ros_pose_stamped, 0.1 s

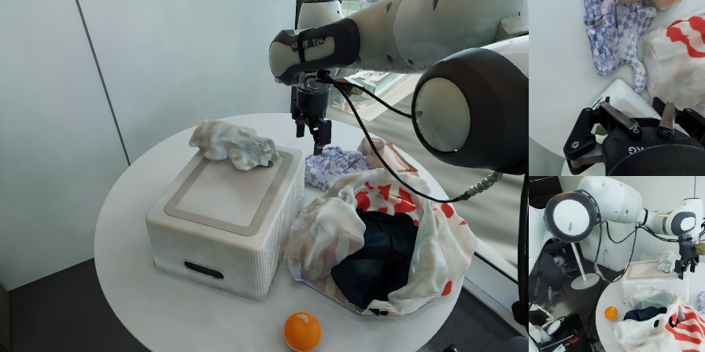R 734 -25 184, -2 0 -100, -100 -5 2, 88. Camera 77 340 706, 72 -27 -64, -35 -94 0
pose: {position: {x: 0.7336, y: -0.0253, z: 0.1842}, orientation: {x: 0.725, y: -0.689, z: -0.008, w: 0.010}}
gripper: {position: 0.0880}

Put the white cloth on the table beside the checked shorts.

pose: {position: {x: 0.7398, y: -0.0300, z: 0.1311}, orientation: {x: 0.731, y: -0.682, z: -0.003, w: 0.001}}
gripper: {position: 0.0876}
